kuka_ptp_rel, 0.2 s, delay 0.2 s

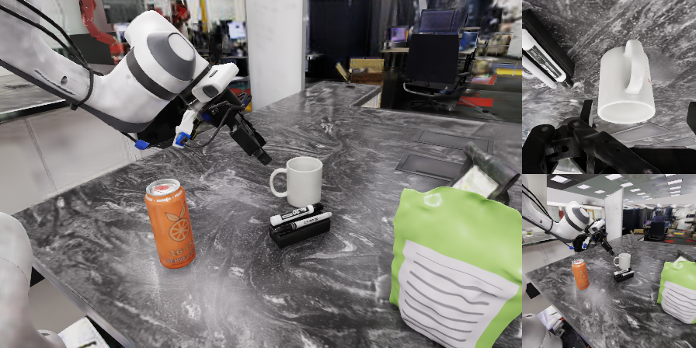R joints -18 -22 31 -144 -34 144 78, 515 40 128, 44 -41 -80, 68 73 0, 89. Camera 42 -375 402, 66 60 -46, 66 -75 -4

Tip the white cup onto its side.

PTP_REL {A1 0.03, A2 0.01, A3 0.00, A4 -0.05, A5 -0.05, A6 0.01, A7 0.10}
